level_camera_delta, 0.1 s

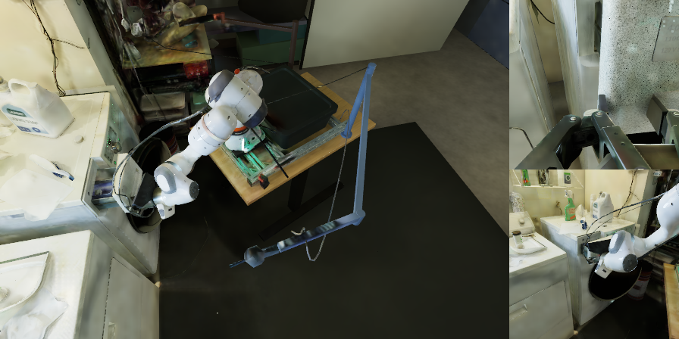R -538 1063 611, -90 43 9, 9 -1 100, 43. Camera 965, 0 80 60, 100 0 0

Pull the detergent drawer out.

R519500504499500502460
